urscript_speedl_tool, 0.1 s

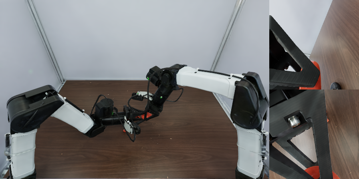R 59 511 434, -45 88 -16, 25 29 92, 50. L 37 522 436, 97 14 22, -7 95 -30, 37. Camera 654, 0 63 77, 100 0 0

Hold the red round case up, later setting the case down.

speedl(in_tool([0.000, 0.000, 0.000, 0.00, 0.00, 0.00]), a=5) # right
rq_move(134) # right
speedl(in_tool([-0.004, -0.005, 0.003, 0.00, 0.00, 0.00]), a=5) # left
rq_move(151) # left
